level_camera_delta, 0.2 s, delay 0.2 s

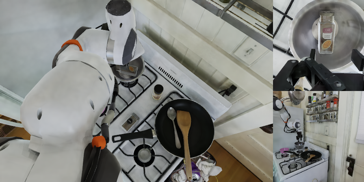R -44 714 437, 2 99 11, 21 -11 97, 66. Camera 902, -1 93 37, 100 1 0

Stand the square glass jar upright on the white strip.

R498555507499499500492
